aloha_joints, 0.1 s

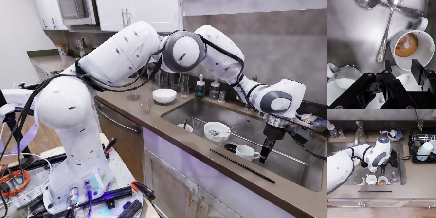R joints -17 58 -14 -70 7 120 -128, 630 -332 -51, -17 -3 -98, -97 -18 17, 36. Camera -31 -491 469, 53 72 -46, 80 -60 -1
[-0.292, 1.009, -0.239, -1.229, 0.127, 2.089, -2.233, 0.41]

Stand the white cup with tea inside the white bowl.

[-0.300, 1.038, -0.233, -1.184, 0.117, 2.057, -2.214, 0.41]
